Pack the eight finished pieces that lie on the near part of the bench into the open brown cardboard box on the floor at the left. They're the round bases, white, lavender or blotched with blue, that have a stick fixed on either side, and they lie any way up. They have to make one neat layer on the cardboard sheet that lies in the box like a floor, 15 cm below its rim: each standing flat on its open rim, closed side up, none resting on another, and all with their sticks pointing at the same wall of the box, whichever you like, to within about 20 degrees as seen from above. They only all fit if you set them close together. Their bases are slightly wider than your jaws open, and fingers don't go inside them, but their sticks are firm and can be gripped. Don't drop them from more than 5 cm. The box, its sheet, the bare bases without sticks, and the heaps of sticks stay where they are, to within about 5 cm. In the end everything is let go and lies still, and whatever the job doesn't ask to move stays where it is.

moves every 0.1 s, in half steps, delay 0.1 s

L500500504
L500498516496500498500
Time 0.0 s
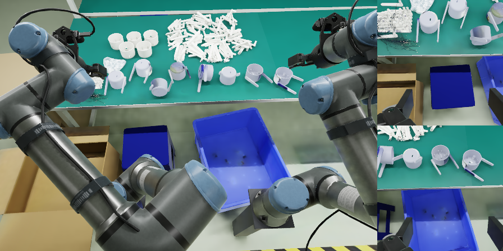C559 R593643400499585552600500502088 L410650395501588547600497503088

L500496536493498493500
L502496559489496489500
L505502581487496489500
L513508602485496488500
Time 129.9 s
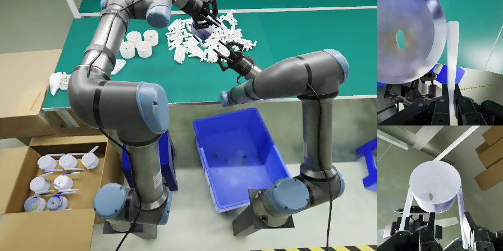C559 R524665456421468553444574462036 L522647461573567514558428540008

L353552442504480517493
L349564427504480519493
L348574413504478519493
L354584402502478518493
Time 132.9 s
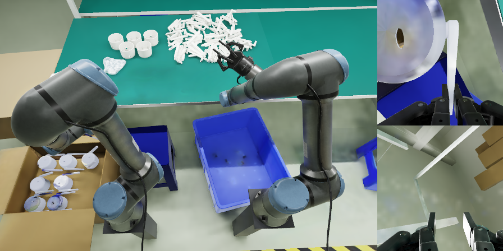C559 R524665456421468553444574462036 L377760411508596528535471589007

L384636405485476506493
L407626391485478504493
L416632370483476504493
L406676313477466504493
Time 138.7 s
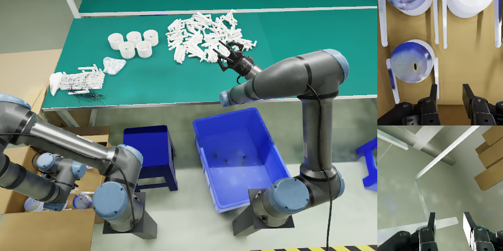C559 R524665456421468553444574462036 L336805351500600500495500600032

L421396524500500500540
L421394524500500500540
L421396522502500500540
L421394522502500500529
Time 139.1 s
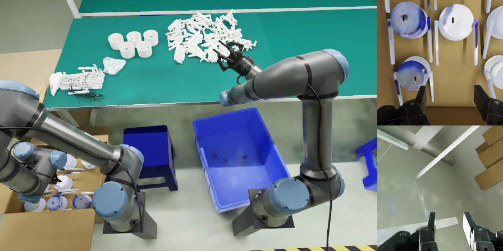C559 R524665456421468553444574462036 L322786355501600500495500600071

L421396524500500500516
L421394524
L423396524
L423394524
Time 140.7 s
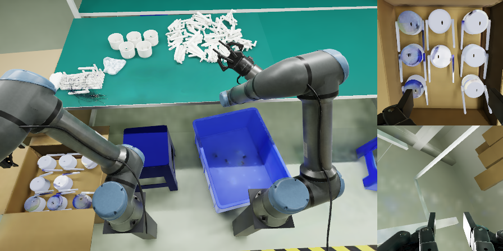C559 R524665456421468553444574462036 L295750363501600500495500600087

hold
hold
hold
hold
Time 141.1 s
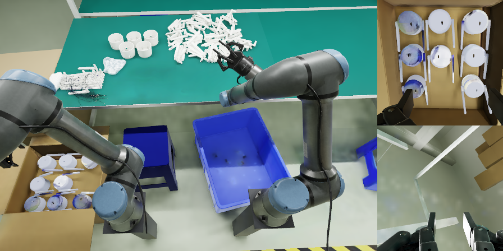C559 R524665456421468553444574462036 L295750363501600500495500600087

hold
hold
hold
hold
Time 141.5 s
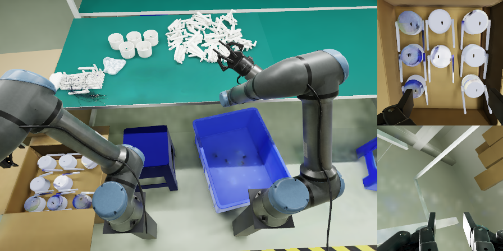C559 R524665456421468553444574462036 L295750363501600500495500600087

done
